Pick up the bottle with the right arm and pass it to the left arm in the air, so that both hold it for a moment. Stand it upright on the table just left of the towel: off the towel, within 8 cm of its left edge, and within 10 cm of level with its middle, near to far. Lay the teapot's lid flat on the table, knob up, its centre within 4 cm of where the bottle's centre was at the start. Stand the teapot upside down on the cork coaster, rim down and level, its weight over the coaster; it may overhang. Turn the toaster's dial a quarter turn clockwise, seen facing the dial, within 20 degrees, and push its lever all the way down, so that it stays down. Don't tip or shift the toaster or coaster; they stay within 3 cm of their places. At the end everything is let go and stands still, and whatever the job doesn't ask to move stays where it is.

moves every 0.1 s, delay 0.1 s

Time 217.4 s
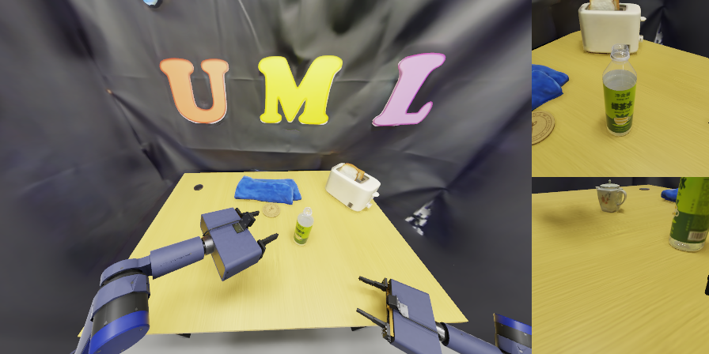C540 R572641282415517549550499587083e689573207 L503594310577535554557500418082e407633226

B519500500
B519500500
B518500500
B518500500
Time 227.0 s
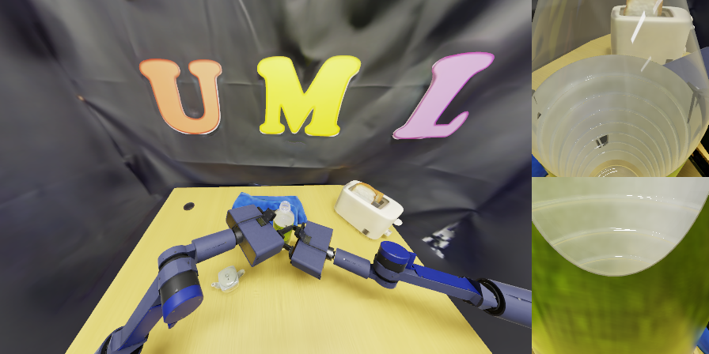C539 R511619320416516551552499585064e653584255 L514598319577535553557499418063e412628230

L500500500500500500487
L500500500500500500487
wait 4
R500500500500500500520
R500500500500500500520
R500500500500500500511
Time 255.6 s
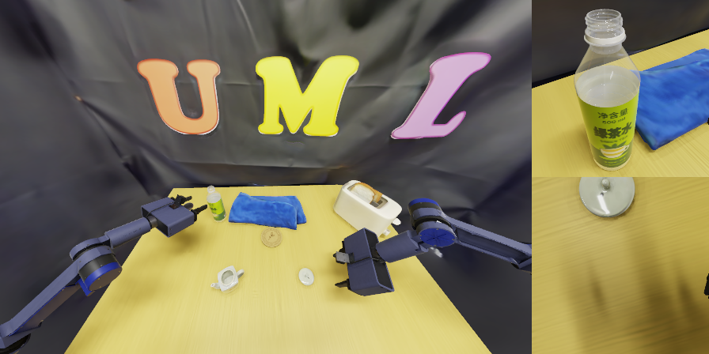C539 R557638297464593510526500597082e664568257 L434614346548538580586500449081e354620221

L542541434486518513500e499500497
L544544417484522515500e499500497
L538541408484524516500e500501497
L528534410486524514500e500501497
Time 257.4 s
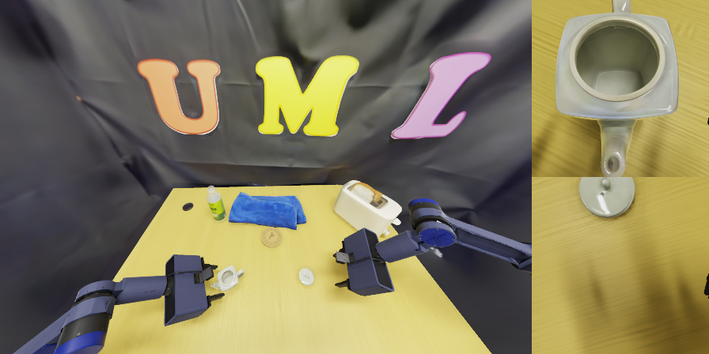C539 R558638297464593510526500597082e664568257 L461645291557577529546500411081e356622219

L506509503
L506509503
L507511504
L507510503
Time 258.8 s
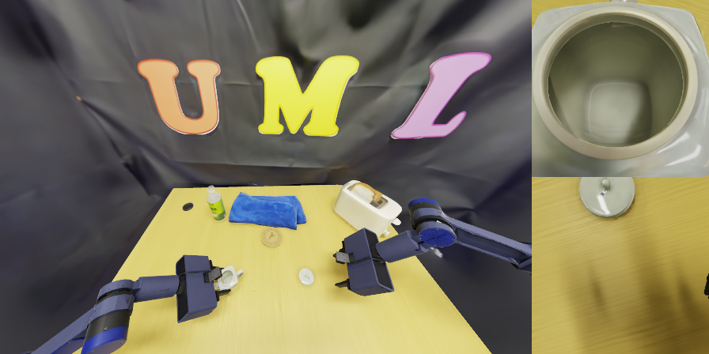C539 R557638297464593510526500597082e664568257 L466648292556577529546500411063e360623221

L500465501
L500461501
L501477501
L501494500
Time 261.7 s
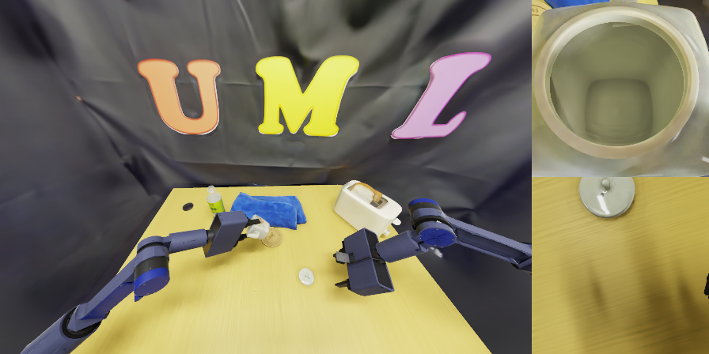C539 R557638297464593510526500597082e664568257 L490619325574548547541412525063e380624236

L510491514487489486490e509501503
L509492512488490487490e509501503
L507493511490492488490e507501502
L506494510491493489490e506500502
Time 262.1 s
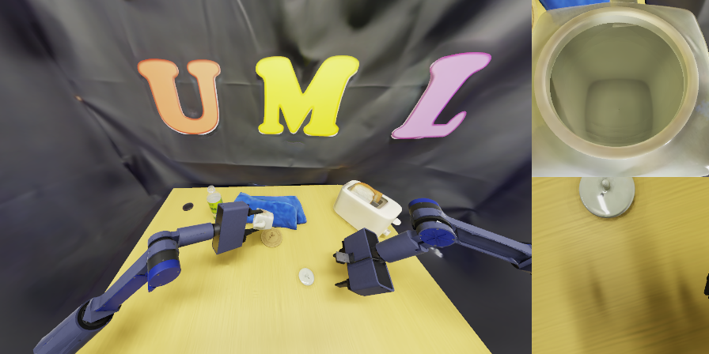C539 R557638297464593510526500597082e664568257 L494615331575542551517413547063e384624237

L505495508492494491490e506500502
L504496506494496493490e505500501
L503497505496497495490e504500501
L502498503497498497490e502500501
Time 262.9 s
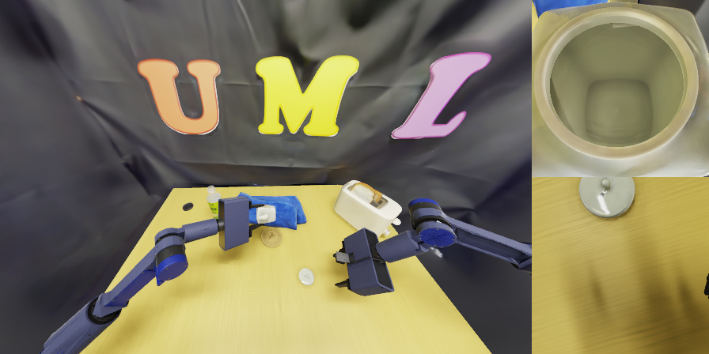C539 R557638297464593510526500597082e664568257 L496613335576538553500419558063e387624238

hold
R499500500e499501500
R497500501500502501500e499502501
R494500503499505502500e498503501
R491499504499507503500e497505501
R488498505498509504500e497507501
R486497506497511505500e496509501
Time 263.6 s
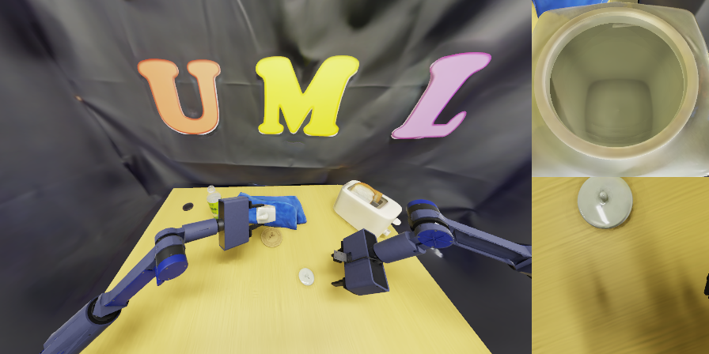C539 R555638298462592511534503594082e663570257 L496613335576538553500419558063e387624238

R484497507497513507500e496510500
R482496508497514508500e495511500
R481495509496515508500e494512501
R480494509495517509500e493513501
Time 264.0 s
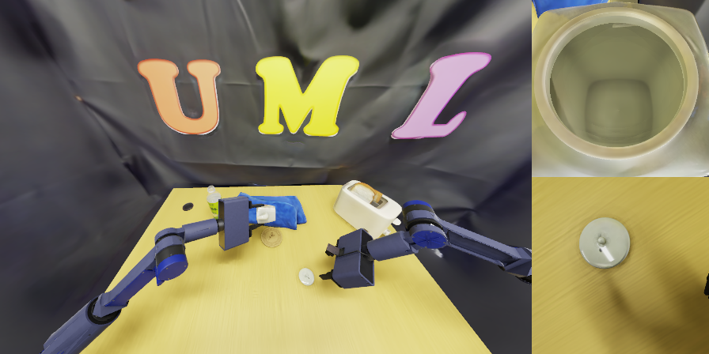C539 R547636301455588515552512585082e661574258 L496613335576538553500419558063e387624238

R478493509494518511500e493515500
R477492510493518512500e492515500
R478492511492519512500e491516500
R478491511492520513500e491517499
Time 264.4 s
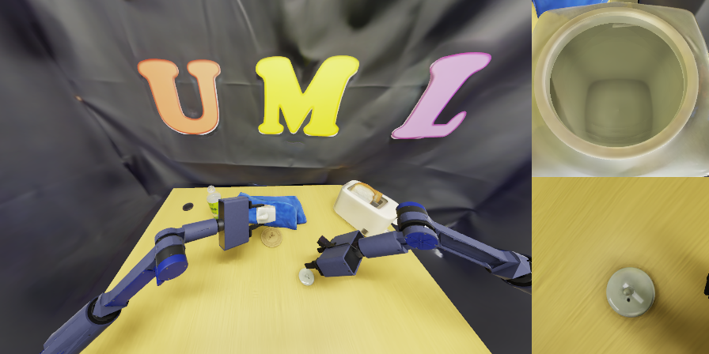C539 R538633305446581521570530564082e658580258 L496613335576538553500419558063e387624238

R477489511491520514500e490517498
R478488511490519514500e490517498
R480488512490519515500e490517498
R481488512489519516500e490517496
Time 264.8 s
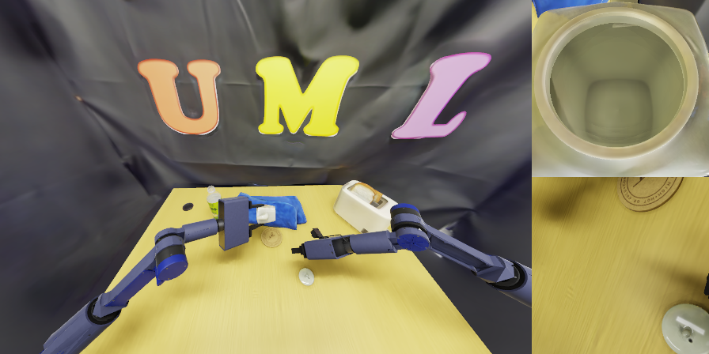C539 R529628310438574527577550538082e654586257 L496613335576538553500419558063e387624238

R482487512488519516500e490517496
R483486512488518516500e489517496
R485486512488517516500e490516496
R487487512488517516500e490515495
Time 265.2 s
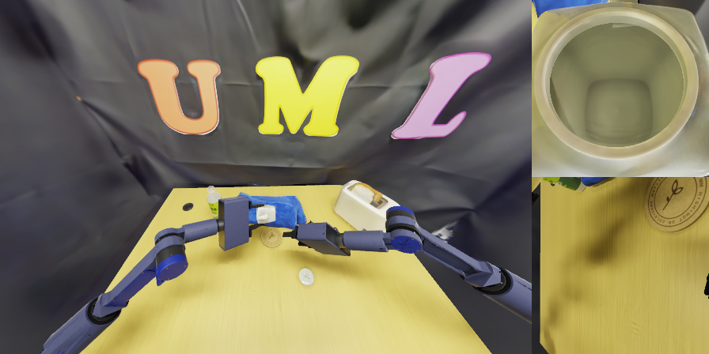C539 R521622315431563535569573505082e650593255 L496613335576538553500419558063e387624238

R488487512488516516500e490515495
R490487511488515516500e491515494
R492488511488514515500e491514494
R493488511489512514500e492513494
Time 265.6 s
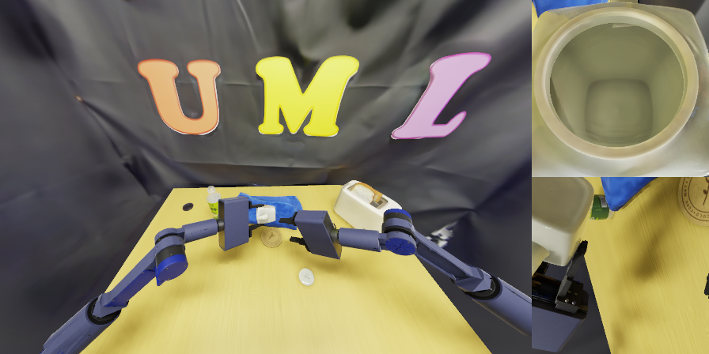C539 R516616321426552543543586471082e646600253 L496613335576538553500419558063e387624238

R495489510490511514500e493511494
R496491509491510513500e494511494
R497492508491509511500e494510495
R498492507492508510500e494508496
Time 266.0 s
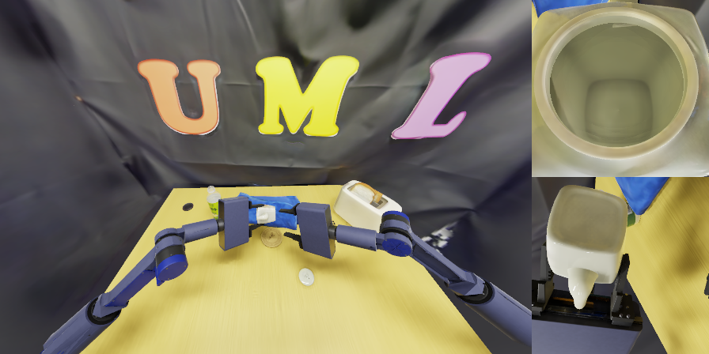C539 R513611325424544548521586454082e643605251 L496613335576538553500419558063e387624238

R499494506494506509500e496507496
R499496505495505507500e497505496
R499496503497503505500e497504498
R500498502499502502500e498502499
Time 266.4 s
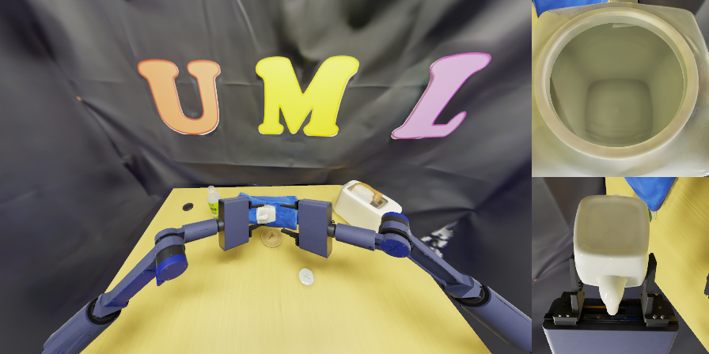C539 R513608328423539551504582443082e641607249 L496613335576538553500419558063e387624238

Re499501500
hold
hold
hold
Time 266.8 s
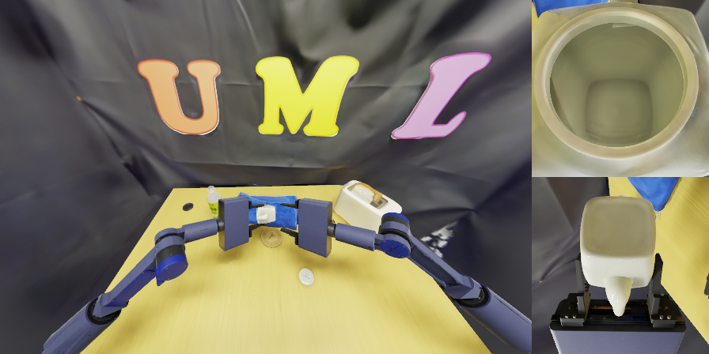C539 R513608328424538552502582443082e641608249 L496613335576538553500419558063e387624238

hold
R489506510e488503505
R469518526e466507514
R465519527e462507514
R481509511e481503507
R495501502
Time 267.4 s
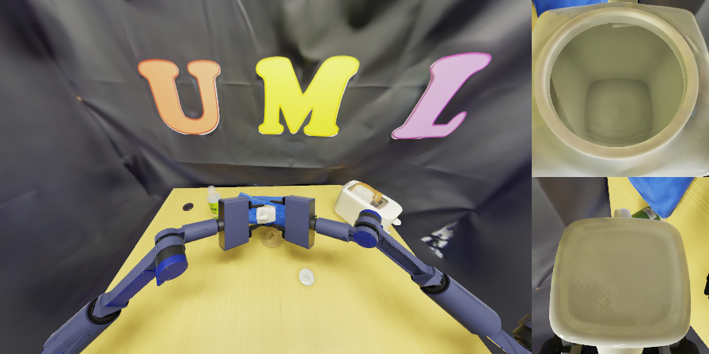C539 R503614337424538552501582443082e630610253 L496613335576538553500419558063e387624238

hold
hold
hold
R500500500500500500461
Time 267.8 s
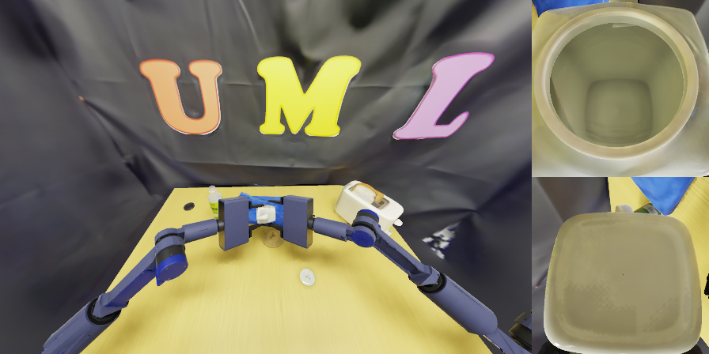C539 R503612337425538554500582443082e628609251 L497612335577538552501419558063e386623240

R500500499500499500461
R500500500500500500475
R501500501500500501487
R500500500500500500487
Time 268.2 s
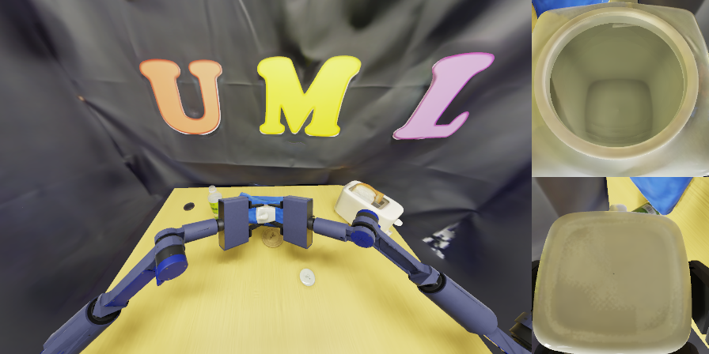C539 R503613337424538553501582443057e628609251 L497611335577537552501419558063e386623240

R500500500499500500487
hold
hold
hold
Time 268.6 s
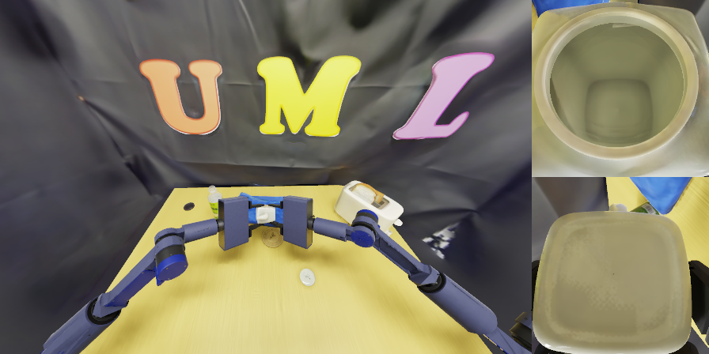C539 R503613336424538553501582443057e628609251 L497612335577538552500419558063e386623240

hold
L500500500500500500520
L500501500500500500520
L500501500500500500512
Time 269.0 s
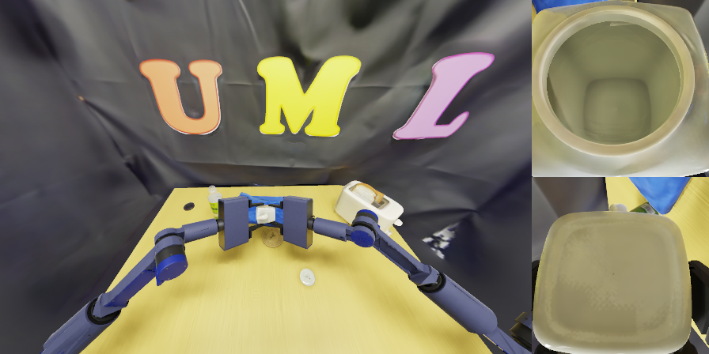C539 R503613336424538553501582442057e628609251 L497611335577537552500419558076e386623240

hold
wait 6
L491495494e492501496
L471486482e476502488
L457481472e466503481
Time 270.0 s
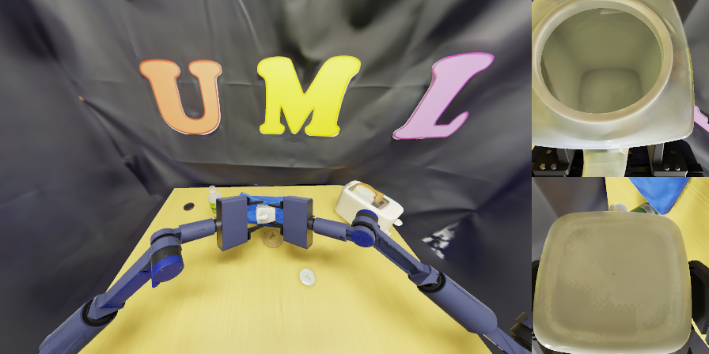C539 R503613336424538553501582442057e628609251 L496609334577536552500418558081e385623240

L465486476e472502483
L485495489e488500492
L497501498
hold
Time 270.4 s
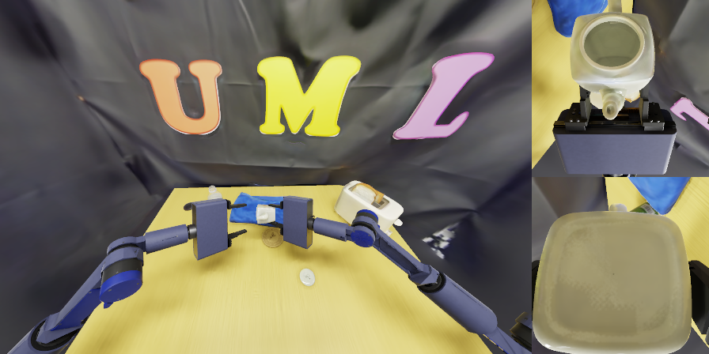C539 R503613336424538553501582442057e628609251 L482604325577537552500418557081e375624234

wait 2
R500502499501500499490e499500500
R498506499504498495490e498499502
R495511499507495490490e495498505
R494515498510493486490e492497507
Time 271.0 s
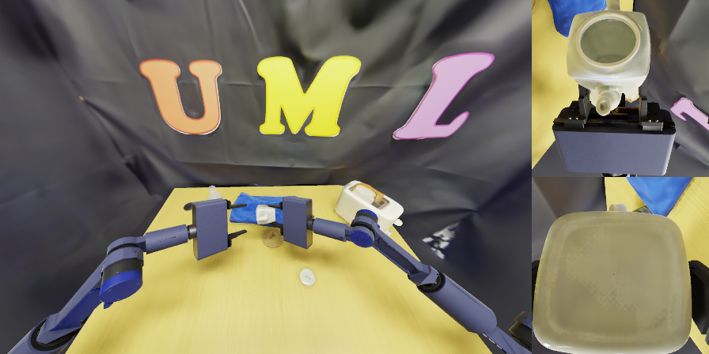C539 R502615337425540553507584446057e628608252 L483604325577537552500418558081e375624234

R493519498512491482490e491496508
R493523498514489479490e489495510
R494525498516487476490e489494511
R496526498517486474490e487493512
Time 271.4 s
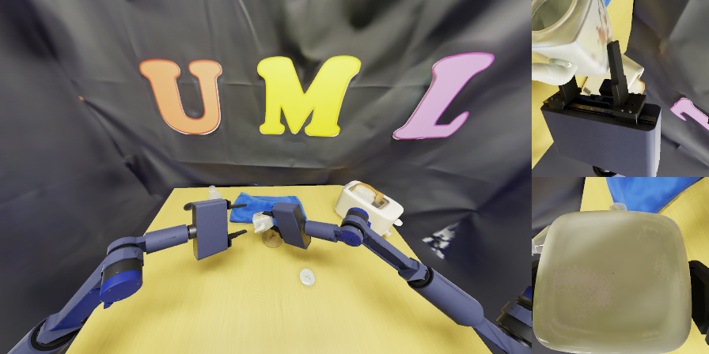C539 R500624336431551551540586467057e624607255 L483604325577537552500418558081e375624234

R498525499517485473490e487492512
R500524500517484472490e486491512
R502523502517483472490e486491512
R504521503516482472490e487490512
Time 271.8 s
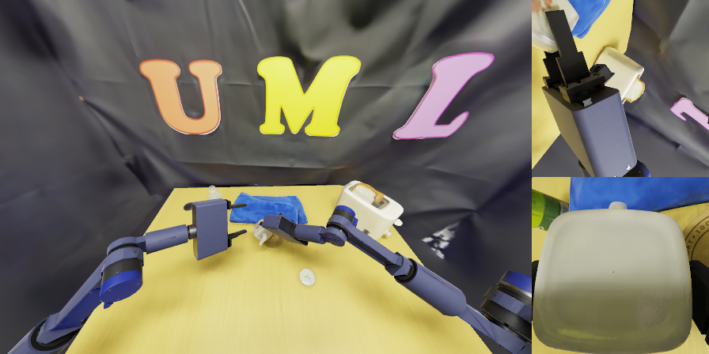C539 R500635335444565551577564502057e618603261 L483604325577537552500418558081e375624234

R506518504515483473490e487490511
R507514505514485475490e488491510
R508511505512486477490e489492509
R508508505509487480490e490493507
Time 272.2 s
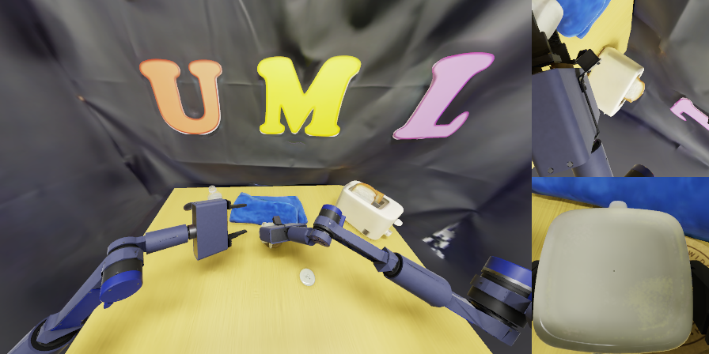C539 R503643337459574553591525535057e613599265 L483604325577537552500418558081e375624234

R507506505507490484490e492494506
R505504504506493488490e494495505
R503502502503496493490e496497503
Re499499501
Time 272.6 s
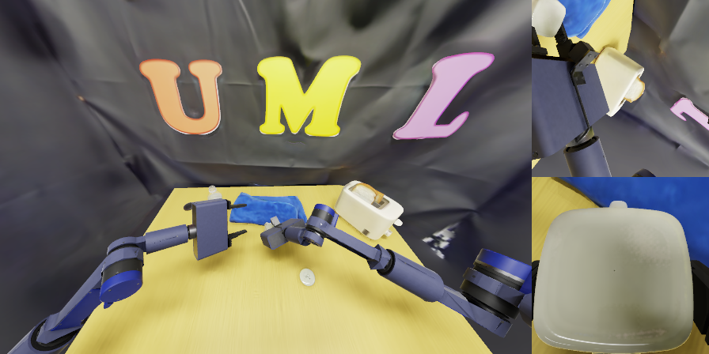C539 R506646339469577556588501548057e610597267 L483604325577537552500418558081e375624234

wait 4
R500501500
R500502500
R500503500
R500503500
R500502500
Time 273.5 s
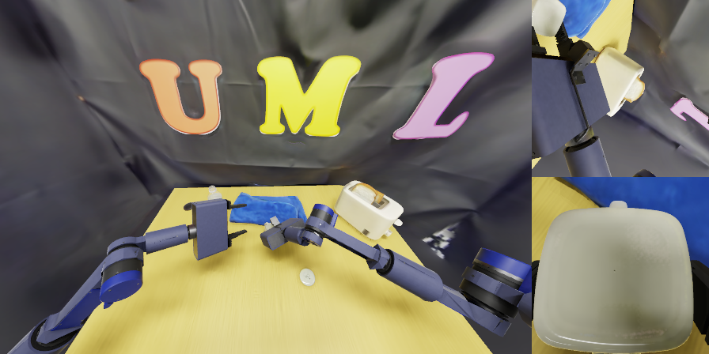C539 R506646339469577556587500549057e610597267 L483604325577537552500418558081e375624234

hold
R500502500
R500503500
R500503500
R500503500
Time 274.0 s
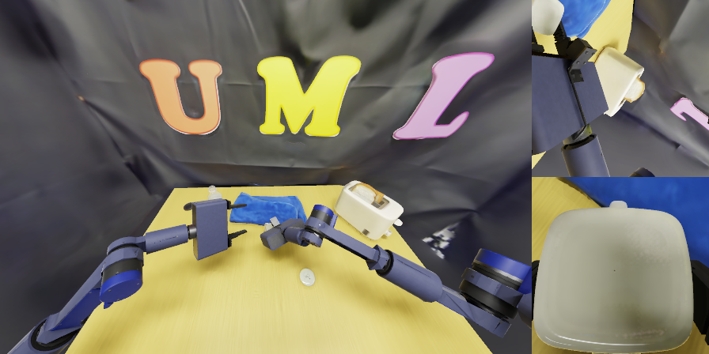C539 R506647339469577556587500549057e610597267 L483604325577537552500418558081e375624234

R500503500
hold
R500502500
hold
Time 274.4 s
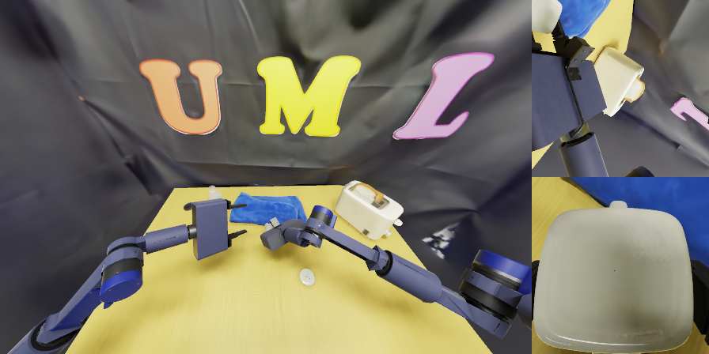C539 R506647339469577556587500549057e610597267 L483604325577537552500418558081e375624234

R499502500
R500503500
R500503499
R500500500
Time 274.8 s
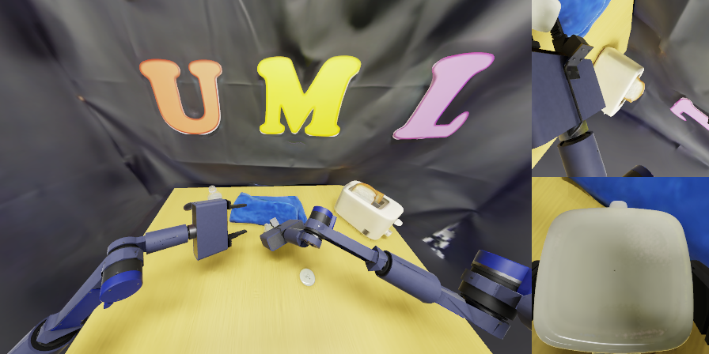C539 R505648339469577556587500549057e610598267 L483604325577537552500418558081e375624234

R500500500
hold
hold
R500501500500500500526
R500500500500500500526
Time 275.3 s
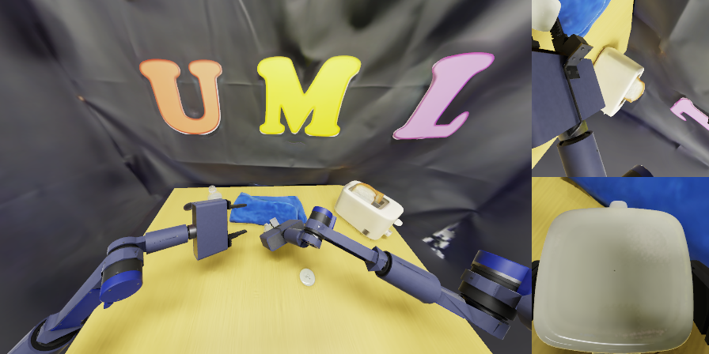C539 R505648340469576556587500549062e610598267 L483604325577537552500418558081e375624234

R500500500500500500516
hold
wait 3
R503493495
R506486490
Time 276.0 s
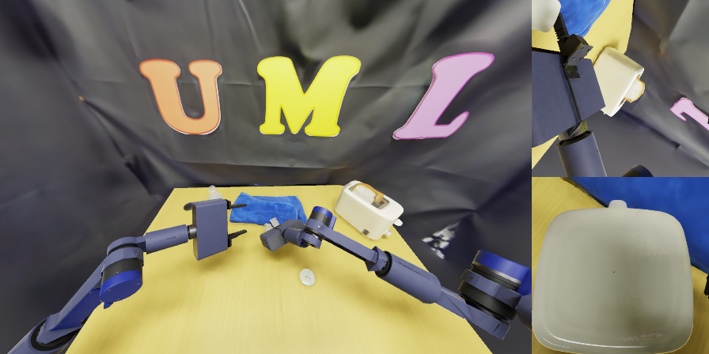C539 R506648339469577556587499549082e610597267 L482604325577537552500418558082e375624234

R510478484
R513472479
R514469478
R514468478
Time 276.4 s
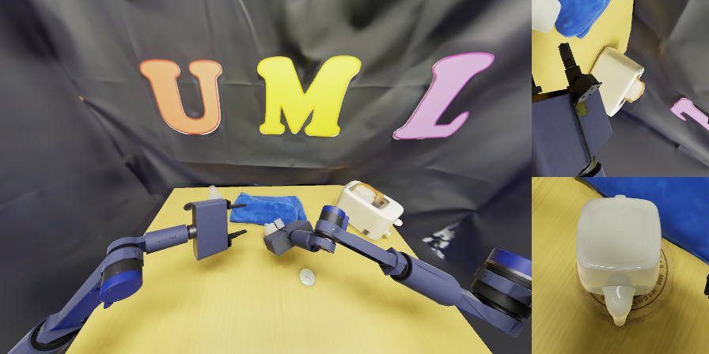C539 R510638331469577556587499549082e616595267 L482604325577537552500418558082e375624234

R508482487
R502496498
hold
hold
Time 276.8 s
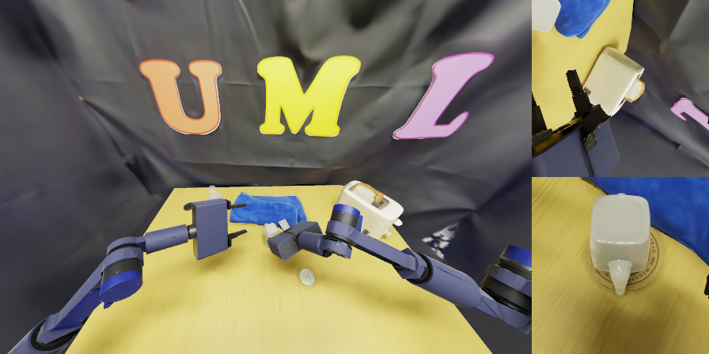C539 R512632326469577556587499550082e619593268 L482604325577537552500418558082e375624234

R500501500e500502499
R499502499499499502500e502507495
R498502498498498504500e504514489
R500503497498497506500e505520483
R502505498498497507500e508525478
R507506501498497508500e508529473
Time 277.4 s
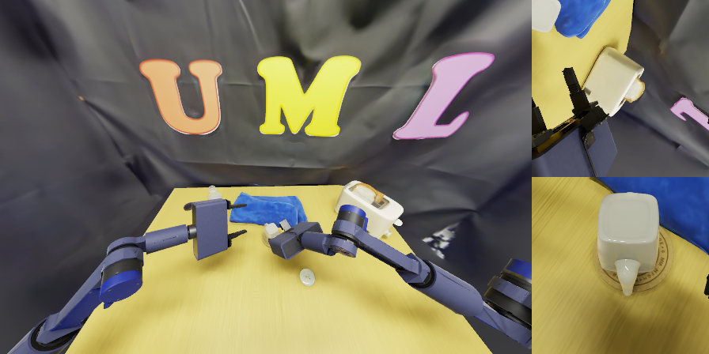C539 R512632326463576553585505552082e621598264 L482604325577537552500418558082e375624234

R513506503499497509500e510532466
R521508506501499508500e511533461
R530510509502500508500e512532456
R540512511504501507500e514530451
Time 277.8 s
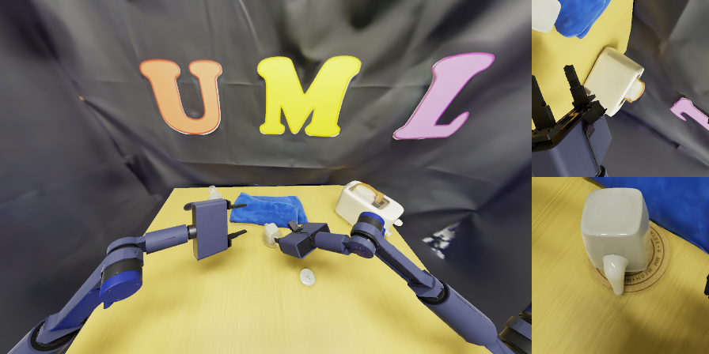C539 R519635328450570552581515557082e625613247 L482604325577537552500418558082e375624234

R552515511506503504500e515528447
R563517510508505501500e516524443
R573519507510506499500e518519440
R581520503511505495500e519514438
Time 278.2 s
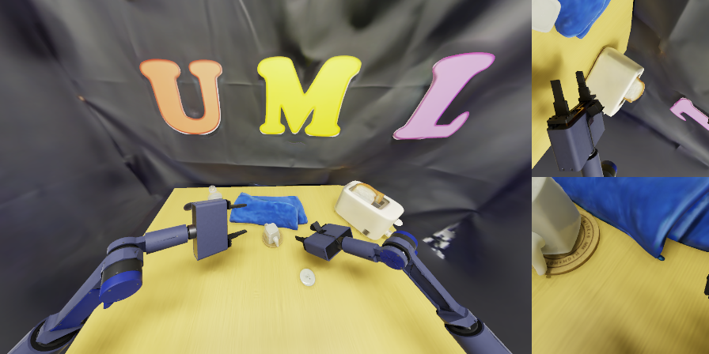C539 R542640332450561561582512555082e632624224 L482604325577537552500418558082e375624234

R586519498511505491500e519509439
R589515492511506488500e519503440
R589512486512505485500e519498441
R585507482511504483500e519493444
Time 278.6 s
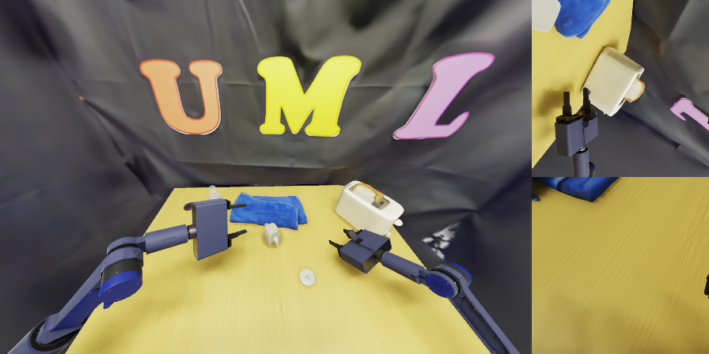C539 R574646332461556573586493551082e638628202 L483604325577537552500418558082e375624234

R581503479510503481500e519489448
R573497478510501480500e518486453
R564493477509501480500e517485458
R554490478507500481500e515484463
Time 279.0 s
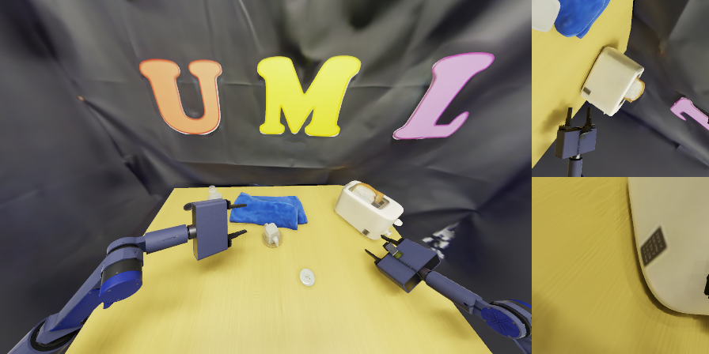C539 R612646322481550584579457544082e647623178 L483604325577537552500418558082e375624234

R544488481506499483500e513484470
R535488484505499485500e511485475
R526489487504498488500e509488481
R518492490502498491500e506491486
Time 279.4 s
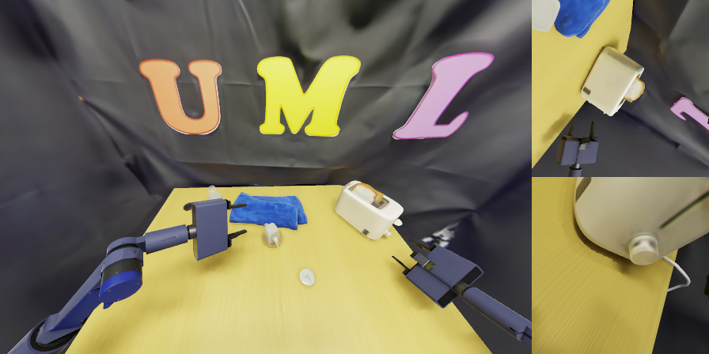C539 R630640315491545589565435540082e652617165 L483604325577537552500418558082e375624234

R510496494501500495500e504494492
R503498498e502498497
hold
hold
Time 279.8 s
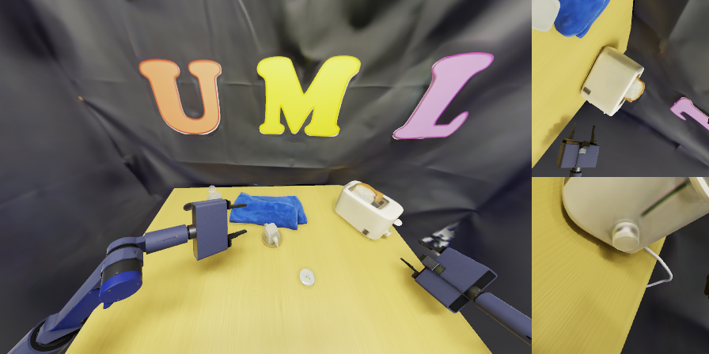C539 R633638313493544589560431539082e654614162 L483604325577537552500418558082e375624234

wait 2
R501503505
R502505510
R502505511
R502505510500499500500
